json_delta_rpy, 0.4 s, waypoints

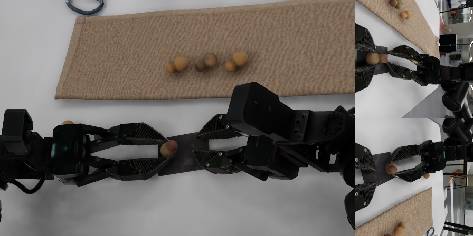R 396 89 10, 13 90 -41, 99 -14 0, 20. L 384 147 15, 16 -94 -31, -99 -17 0, 23. Camera 149 -211 710, 35 41 -84, 14 -91 -39

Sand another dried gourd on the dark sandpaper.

{"right": {"position": {"x": -3.8, "y": -3.4, "z": -8.7}, "rotation": {"roll": -0.9, "pitch": 0.7, "yaw": 0.0}, "grip": 0.20}, "left": {"position": {"x": -16.4, "y": -2.9, "z": -1.0}, "rotation": {"roll": 0.3, "pitch": 0.2, "yaw": -2.8}, "grip": 0.00}}
